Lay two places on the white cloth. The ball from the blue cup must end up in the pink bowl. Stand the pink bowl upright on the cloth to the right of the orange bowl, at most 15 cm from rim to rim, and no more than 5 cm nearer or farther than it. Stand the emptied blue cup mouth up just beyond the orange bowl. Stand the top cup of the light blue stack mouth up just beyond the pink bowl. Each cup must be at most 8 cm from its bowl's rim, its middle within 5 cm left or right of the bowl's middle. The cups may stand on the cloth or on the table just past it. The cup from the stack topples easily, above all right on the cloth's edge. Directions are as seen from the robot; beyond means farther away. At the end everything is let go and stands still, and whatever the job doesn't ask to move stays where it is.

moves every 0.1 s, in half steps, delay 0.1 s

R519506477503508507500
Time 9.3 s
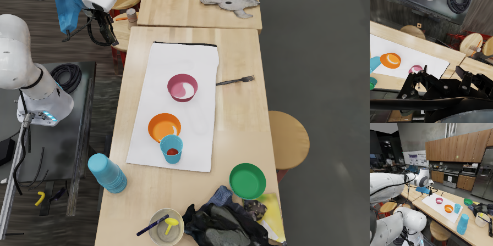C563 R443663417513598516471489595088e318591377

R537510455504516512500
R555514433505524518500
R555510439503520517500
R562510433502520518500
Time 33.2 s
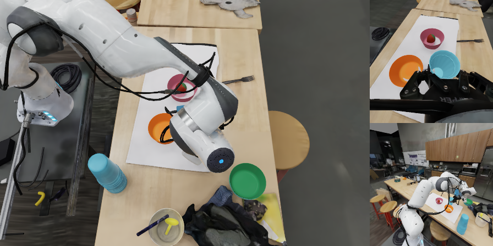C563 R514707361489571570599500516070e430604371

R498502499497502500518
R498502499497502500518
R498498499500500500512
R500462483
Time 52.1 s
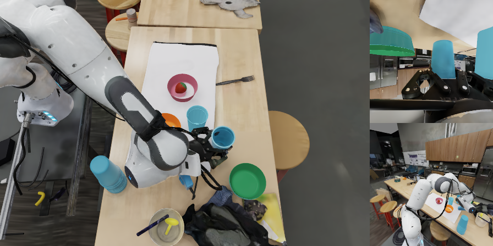C563 R538701338581536547451498587061e420596363

R505526489
R505524489
R505522489
R505518489
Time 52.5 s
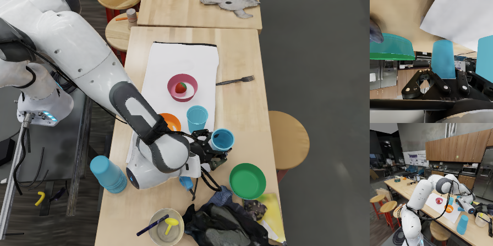C563 R538705338581537546451498587061e422598363

R504516491
R504514491
R504510491
R504508491
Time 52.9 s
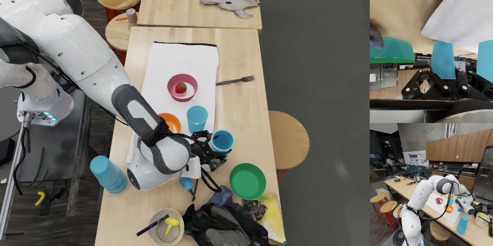C563 R538707338581537546451498587061e422599362

R504504491
R503502492
R503502492
R503502492
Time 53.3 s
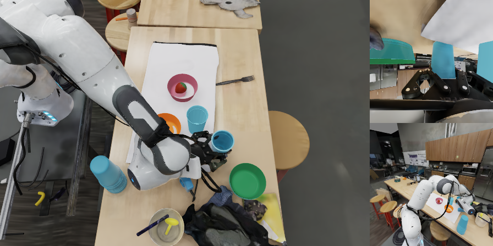C563 R538708338581537546451498587061e423600362

R501502491
R500502493
R501502496
hold
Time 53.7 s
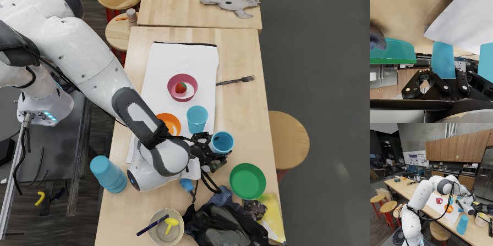C563 R538708337581536546451500587061e423600361

hold
hold
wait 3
R498500499500500500528
R498500499500500500528
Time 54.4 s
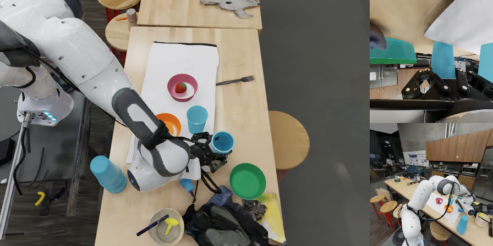C563 R538708337581536546451500587061e423600361

R498500499500500500528
R498500499500500500527
R476486485500500500518
R451472473500500500509
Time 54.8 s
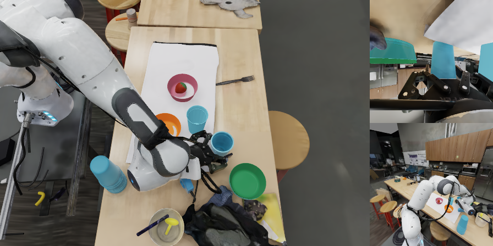C563 R538708337581536546451500587084e423600361

R451472475
R432440479500500503500
R414414486503498507500
R407392507503502520500
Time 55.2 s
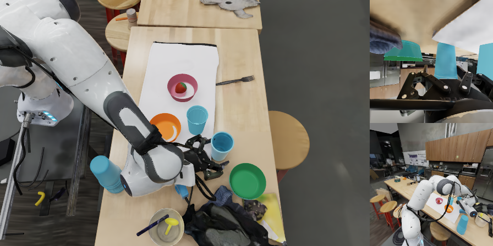C563 R534706330583537543454501589089e419597361

R406380526506508529500
R408380547506514541500
R411386564505518548500
R414402577505520552500
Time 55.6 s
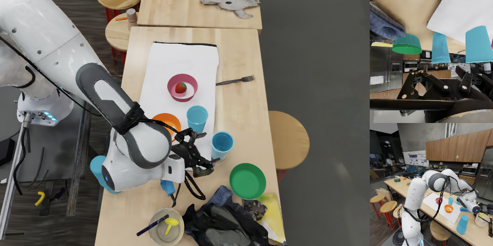C563 R525691330579546540458493590089e408587367

R415416579506522553500
R417438579506524553460
R420456576505526552460
R424472576505526552460
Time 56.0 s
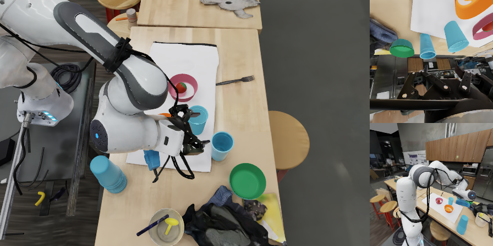C563 R517678340568565534470482594081e393577377

R427482579505526552460
R431498581503526551464
R435512582503526551474
R440528582501526550484
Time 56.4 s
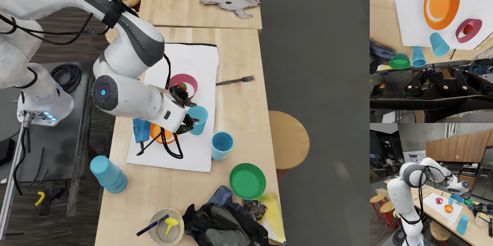C563 R510676351552580530487473595041e384574382

R441538583501526550494
R454530558501520537500
R457536558500518534500
R457542558502518536500
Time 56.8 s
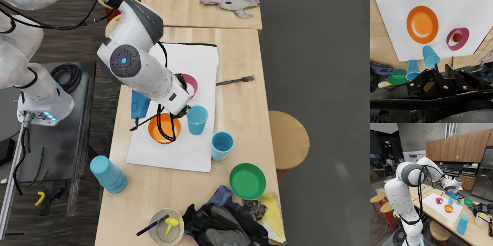C563 R505681362536590525503472596030e382574385

R458544556503518534500
R463556562502516536500
R466566562502516536500
R469570561502516536500
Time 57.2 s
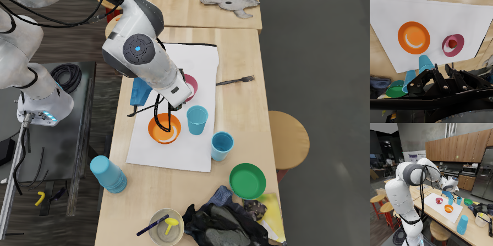C563 R501687371525594524514472595030e384574386

R475558546501512530500
R478550538500512527500
R481540531500510524500
R485534528501510523500
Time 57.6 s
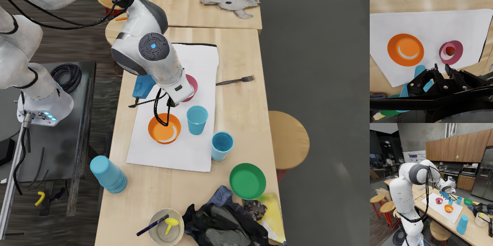C563 R498696378514596524523473593030e389575386

R486530527501508520500
R487524522499506519500
R487520518498506516500
R490516515498504516500
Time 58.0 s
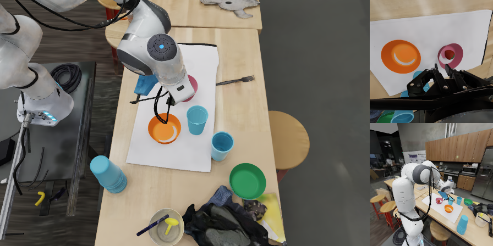C563 R497701382509596525528474592030e392576385

R490516515500504514500
R489516512498504513500
R488516514498504513500
R489512509498504513500
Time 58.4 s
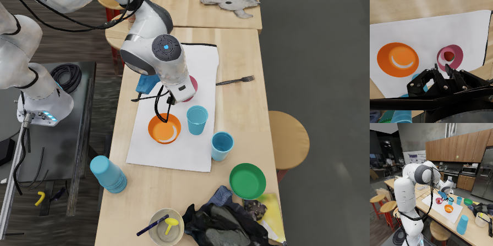C563 R497703384505597525530474592030e394576385

R491506506498504510500
R492502501499502509500
R492500501497502508500
R490500500497502508500
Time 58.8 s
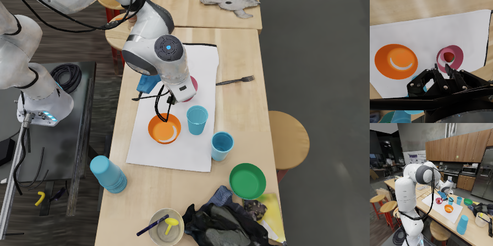C563 R497704385504597526532474591030e395577385

R490500500497502508500
R492500501498500506500
R494500501
hold
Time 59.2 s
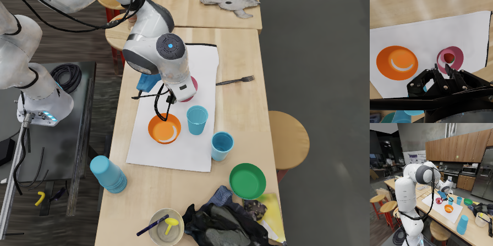C563 R496704386502597525533476591030e395577385

hold
hold
hold
hold
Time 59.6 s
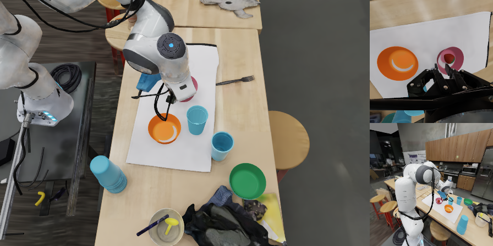C563 R495704385501597525533477591030e395577385

hold
hold
R499526504
R498554510
R498576513
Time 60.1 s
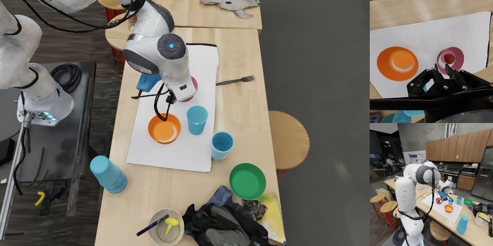C563 R495705386500597525533477591030e396577385

R501588516
R501568513
R502548511
R505530511502502494500
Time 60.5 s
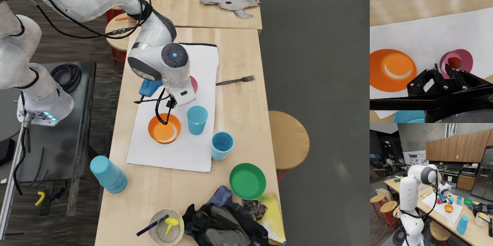C563 R494716387498597524533478592030e403580385

R506514509501502491500
R507508507501502491500
R505504506503502492500
R503504507503502492500
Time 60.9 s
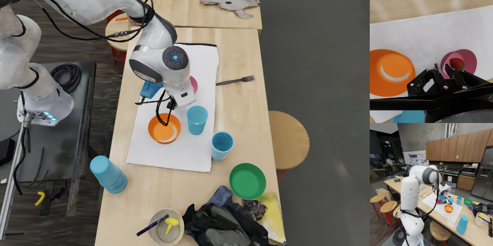C563 R494718388498597524533479592030e405581384

R503504507502500494470
R504504505502500494470
R501506506502500494473
R498504503501500496483
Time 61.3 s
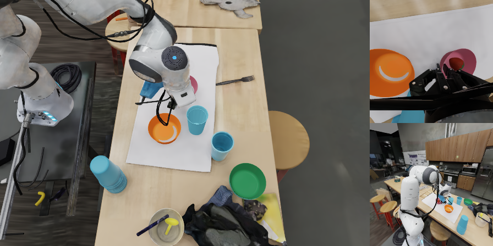C563 R495719388499597524533477591013e405581385

R497504500500500497493
R494504498
R494466498
R494430498
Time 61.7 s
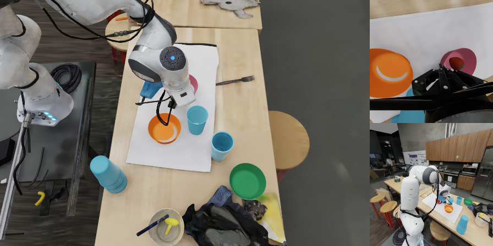C563 R496719389501597525533477591003e404581385

R492430497
R490438498
R485458497
R483474496498502506498
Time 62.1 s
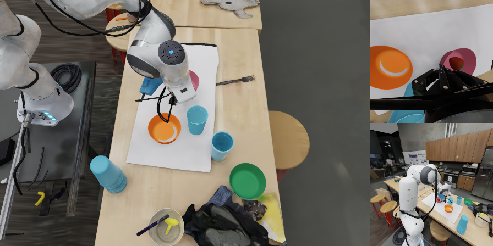C563 R497713389503597525532476592003e401579385

R483482496500502507498
R485484494500502507498
R490484493
R495486494
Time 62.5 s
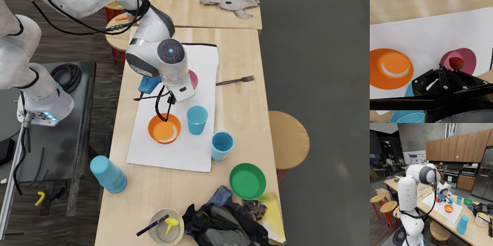C563 R495712389502597525533476591003e400579385

R498490496
R501496498
hold
hold
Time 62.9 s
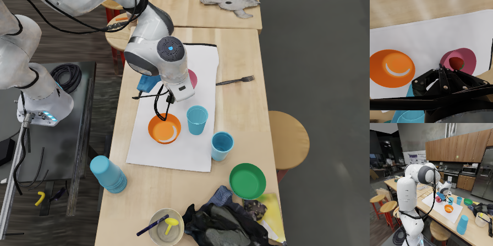C563 R495710388501597525533477591003e398578386

R503504500
R503504500
R503504500
R502504501
R502504501
R502504501
R502504501
R502504501
R502504501
R503502502
hold
R504500501
R504500501
R504500501
R491484479
R476470454
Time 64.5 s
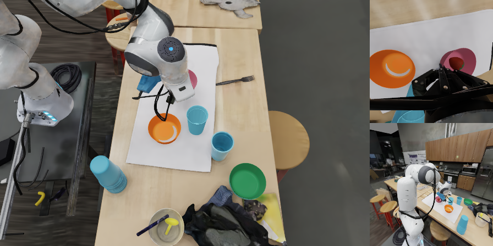C563 R495710388501597525534477591003e398578385

R463456435
R461454441
R455450436
R448452434498500499498
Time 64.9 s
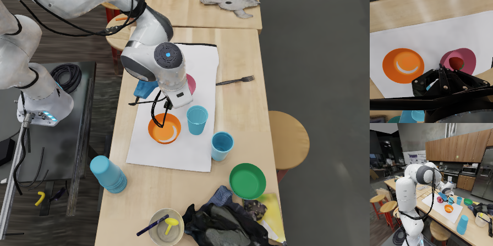C563 R493707380500597525534477591003e396577384

R441454427
R447462440
R447468436
R449472430501500498498
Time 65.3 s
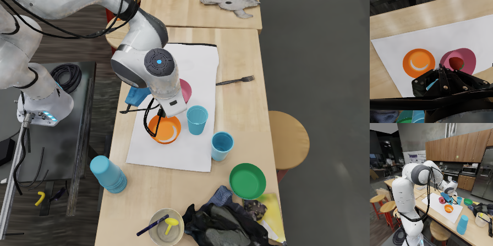C563 R488702369501597524535477591003e391576383

R449474420
R454478433
R461480431500500500498
R468482428
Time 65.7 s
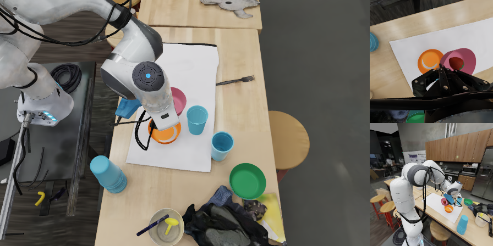C563 R483699358501597524536477591003e388575382

R473484417
R480486432500500500498
R489490426
R497494422
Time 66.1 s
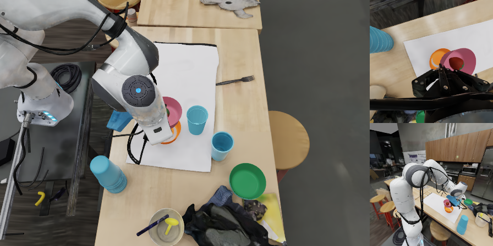C563 R480698347501597523536478590003e387575380

R503498409502500501498
R504502425
R509506421
R516508418
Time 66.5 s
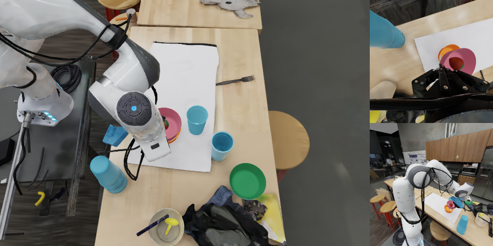C563 R480697335502597523537478590003e390576377

R522508410
R520506426502500501498
R526512425
R533518425
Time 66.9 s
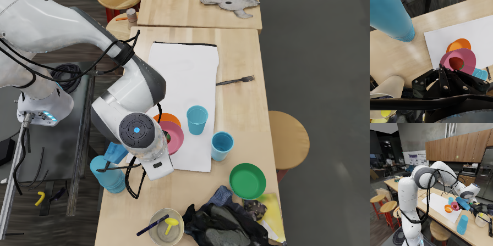C563 R482698323501597522538479590003e396579373

R540522418
R533518435
R540540457
R545554481
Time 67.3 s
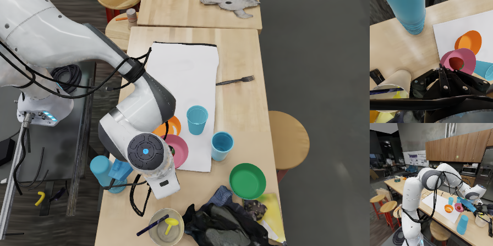C563 R485700312500598521538480590003e403583368

R541550494505500496498
R533552506505502496498
R525548513503502495498
R522544518502502494498
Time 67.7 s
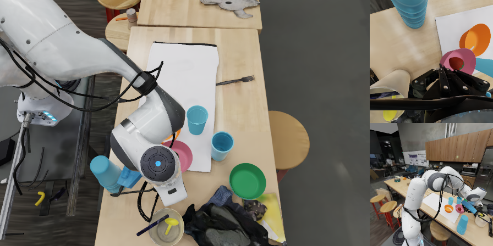C563 R489708311498597523538480590003e409588365

R519538518500502493498
R516530516501502491498
R512526514501502491498
R509522511501502491498
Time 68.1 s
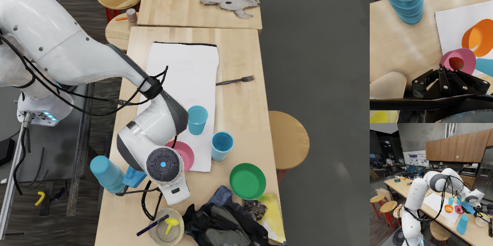C563 R490713313498597523538480590003e412590364

R506522509500502493498
R506522509500502493498
R506520509500502493498
R507520510501502491498
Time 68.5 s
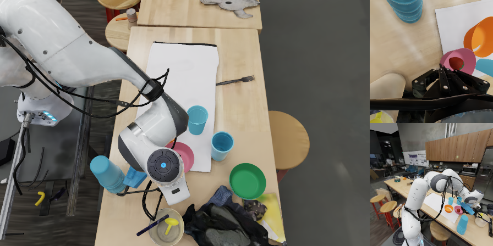C563 R490716313498597523538480590003e413590364

R507516510503502492498
R506514509503502492498
R507510507500502493498
R507508507500502493498
